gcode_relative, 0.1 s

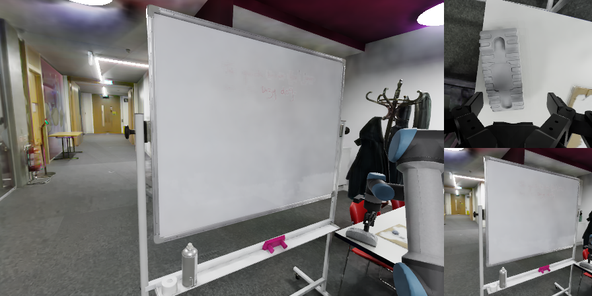R 480 -417 79, 0 -1 -100, 18 -98 1, 85. Camera -25 797 639, 87 -48 -14, -48 -88 3

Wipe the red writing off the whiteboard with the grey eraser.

G91 G1 X4.6 Y7.0 Z-3.3 A0.0 B0.0 C1.5 S84.9
